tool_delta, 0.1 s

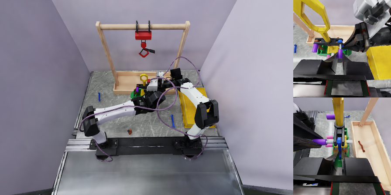R 54 734 520, -94 34 4, 4 0 100, 9. L 31 685 465, 6 32 95, 100 -3 -5, 15. Camera 968, 0 85 53, 100 0 0

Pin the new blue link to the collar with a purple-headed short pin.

R499499502501500500491 L502501504500500499485
